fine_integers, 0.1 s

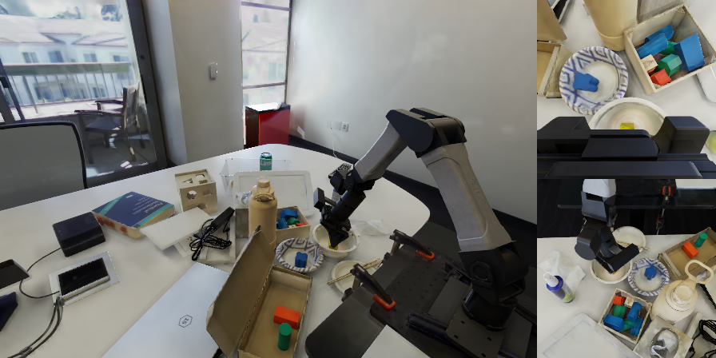R 393 -107 47, 31 32 -90, 64 -77 -5, 44. Camera 45 524 637, 65 -60 -47, -67 -74 3
39253,-10652,4654,-27124,-9630,-6076,4448

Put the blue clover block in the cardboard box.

40144,-9620,10532,-27422,-9212,-6854,4424
